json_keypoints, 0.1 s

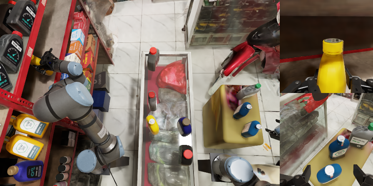R 256 -672 54, 49 41 -77, 64 -77 -1, 88. L 562 759 307, 26 95 -18, 97 -26 0, 55. Camera 20 2 1246, 34 11 -93, 5 -99 -10
{"right": {"points": [197.1, -721.6, 145.7, 222.0, -630.8, 53.9, 290.3, -713.9, 53.3]}, "left": {"points": [530.8, 645.1, 329.0, 597.5, 749.3, 307.3, 525.5, 768.7, 307.4]}}

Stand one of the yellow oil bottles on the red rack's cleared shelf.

{"right": {"points": [197.0, -721.6, 145.5, 221.9, -630.9, 53.7, 290.2, -713.9, 53.1]}, "left": {"points": [531.2, 646.4, 324.9, 578.9, 755.8, 303.3, 544.6, 765.0, 303.3]}}
